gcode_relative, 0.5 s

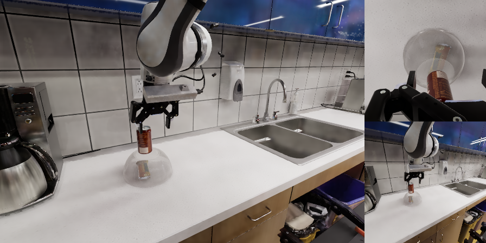R 585 229 223, 25 0 -97, -2 100 -1, 88. Camera 62 397 423, 85 -44 -30, -46 -89 0

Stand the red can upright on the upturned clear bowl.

G91 G1 X-0.2 Y0.1 Z-0.3 A0.0 B0.0 C0.0 S87.2
